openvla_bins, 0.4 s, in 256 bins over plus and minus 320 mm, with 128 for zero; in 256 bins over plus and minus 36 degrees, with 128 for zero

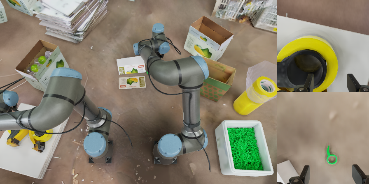R 122 -260 1503, 0 46 89, 96 26 -14, 70. L -741 146 1178, 0 46 89, 2 -89 46, 54. Camera 1269, -1 -46 -89

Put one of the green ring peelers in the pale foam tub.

128 129 129 128 128 128 135 128 128 128 128 128 128 156
